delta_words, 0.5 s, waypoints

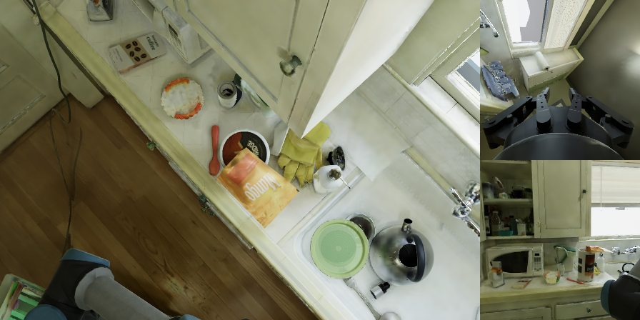R 94 1300 -288, 76 -60 -24, -63 -77 -9, 44. Camera 1535, 0 98 18, 100 0 0

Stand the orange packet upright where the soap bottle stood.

R right 33 up 52 away 136 tipnear 31 ccw 5 tipright 32
